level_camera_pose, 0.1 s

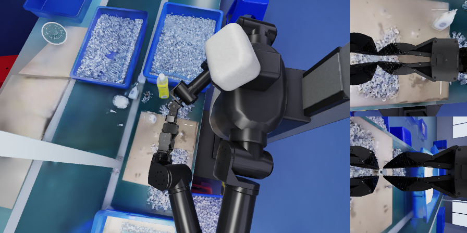R -50 964 102, -19 33 -93, -98 0 20, 12. L -52 935 91, 6 96 28, 98 0 -19, 13. Camera 1047, 0 95 30, 100 0 0
R487741275481533407402500520012 L487734273506596528598500481013

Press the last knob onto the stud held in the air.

R487741275481533407402500520000 L487735273505596528598500481000
